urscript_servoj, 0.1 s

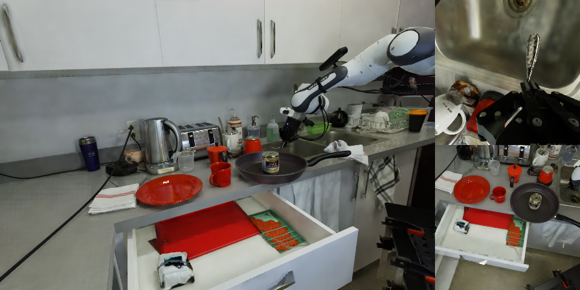R joints -59 40 26 -90 -3 143 -100, 637 -429 241, 36 4 -93, -83 46 -30, 5. Camera 355 708 568, 51 -82 -26, -86 -51 -7
servoj([-1.0231, 0.6980, 0.4596, -1.5718, -0.0537, 2.4942, -1.7432])
rq_move(241)

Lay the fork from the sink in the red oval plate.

servoj([-1.0287, 0.5571, 0.5444, -1.7614, -0.0270, 2.5745, -1.7485])
rq_move(255)
